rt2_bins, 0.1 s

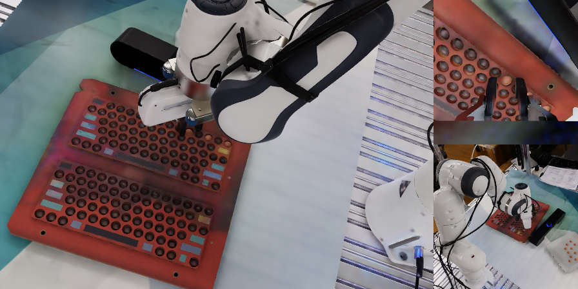R 451 -2 37, 0 0 -100, -73 -68 0, 25. Camera 385 415 733, 1 -50 -87, -93 -31 18

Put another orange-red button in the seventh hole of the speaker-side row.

0 128 127 135 128 128 128 163
